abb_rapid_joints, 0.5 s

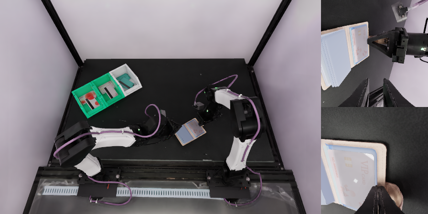R joints 11 109 66 -54 -19 -22, 281 -202 17, -18 28 -94, 48 -81 -33, 0. L joints -60 90 42 16 0 -90, 213 -72 121, 42 -74 -53, 26 -46 85, 15. Camera -171 -12 956, 51 3 -86, 2 -100 -2
T_ROB_R: MoveAbsJ [10.5,108.9,65.8,-54.4,-18.5,-21.7], vmax, fine, tool0;
T_ROB_R: g_MoveTo 0.0;
T_ROB_L: MoveAbsJ [-59.8,89.6,42.1,15.5,0.3,-89.9], vmax, fine, tool0;
T_ROB_L: g_MoveTo 14.8;

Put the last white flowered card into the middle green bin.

T_ROB_R: MoveAbsJ [13.8,109.8,66.0,-54.5,-18.2,-21.3], vmax, fine, tool0;
T_ROB_L: MoveAbsJ [-61.8,108.2,43.8,33.2,-3.0,-91.1], vmax, fine, tool0;
T_ROB_L: g_MoveTo 16.0;
